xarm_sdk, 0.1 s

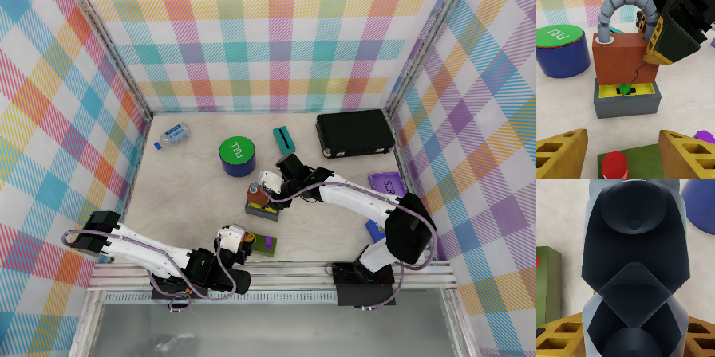R 233 -3 142, 19 55 -82, 96 -29 3, 40. L 105 91 153, 86 -38 -34, -40 -92 0, 51. Camera -172 1 967, 50 1 -87, -1 -100 -1
right.set_servo_cartesian([232.7, -3.2, 142.4, 178.0, -35.3, 74.2])
right.set_gripper_position(366)
left.set_servo_cartesian([105.3, 91.1, 153.4, 179.6, -70.0, -23.4])
left.set_gripper_position(468)

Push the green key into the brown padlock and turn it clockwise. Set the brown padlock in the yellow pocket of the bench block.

right.set_servo_cartesian([234.0, -4.0, 111.4, 179.2, -33.3, 73.5])
right.set_gripper_position(0)
left.set_servo_cartesian([105.3, 91.2, 153.4, 179.2, -70.0, -23.0])
left.set_gripper_position(472)
